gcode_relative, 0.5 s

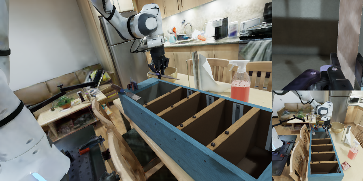R 626 114 237, 0 2 -100, 100 -2 0, 22. Camera 164 -440 483, 42 82 -39, 81 -53 -24

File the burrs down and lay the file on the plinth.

G91 G1 X6.7 Y111.3 Z-5.5 A-0.1 B0.1 C-0.8 S0.0
